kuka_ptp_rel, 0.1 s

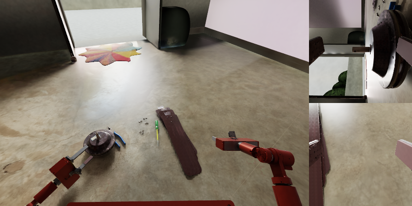R joints 113 -78 -84 -83 15 59 -7, 609 -399 172, 75 0 -67, -1 -100 -1, 94. L joints -92 -79 105 -37 20 -60 68, 562 347 111, 84 -54 1, 1 -1 -100, 94. Torso joints 54. Base. Camera 105 -1 841, 77 -2 -63, -2 -100 1

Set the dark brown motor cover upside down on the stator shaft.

L: PTP_REL {A1 4.93, A2 2.19, A3 -0.31, A4 -11.56, A5 2.01, A6 7.71, A7 -4.70}
